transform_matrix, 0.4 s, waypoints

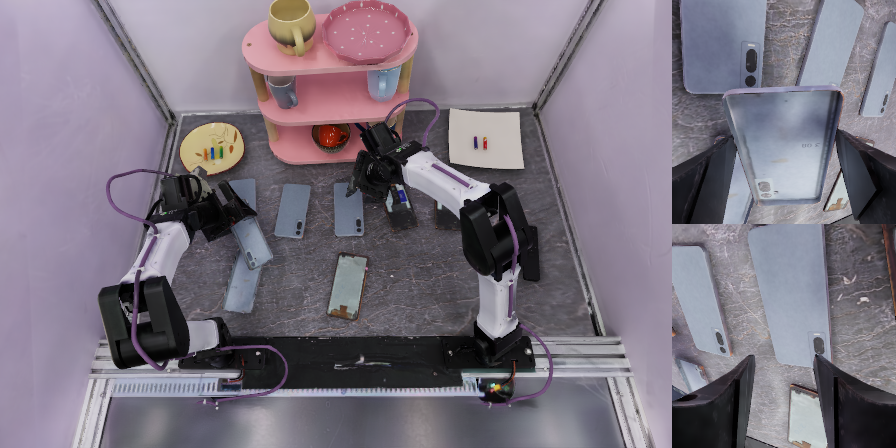R 378 -19 97, 36 34 -87, -16 -89 -42, 47. L 306 280 101, 59 -32 -75, 24 -81 53, 80. Camera -166 -2 989, 46 4 -89, 0 -100 -4
right matrix: 0.920 -0.162 0.357 0.378 -0.290 -0.893 0.344 -0.019 0.263 -0.420 -0.868 0.097; gripper: 0.047
left matrix: 0.773 0.240 0.588 0.306 0.492 -0.811 -0.316 0.280 0.401 0.533 -0.745 0.101; gripper: 0.080

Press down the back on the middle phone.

right matrix: 0.883 -0.199 0.426 0.383 -0.424 -0.729 0.538 -0.018 0.203 -0.655 -0.728 0.115
left matrix: 0.725 0.102 0.681 0.332 0.570 -0.643 -0.511 0.222 0.386 0.759 -0.524 0.146; gripper: 0.067
